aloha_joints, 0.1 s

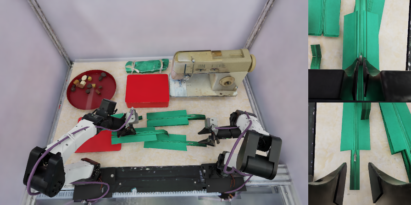R joints -20 72 31 -73 -63 -119, 143 -212 83, 11 90 -41, 99 -12 1, 41. L joints -25 68 38 -31 47 48, 183 108 99, 0 -81 -59, -100 -5 7, 8. Camera -168 6 954, 51 0 -86, -4 -100 -2
[-0.432, 1.188, 0.664, -0.532, 0.816, 0.842, 0.09, -0.342, 1.253, 0.534, -1.279, -1.091, -2.081, 0.46]

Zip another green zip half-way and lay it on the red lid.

[-0.285, 1.194, 0.702, -0.774, 0.931, 1.098, 0.00, -0.346, 1.275, 0.498, -1.225, -1.082, -2.068, 0.48]
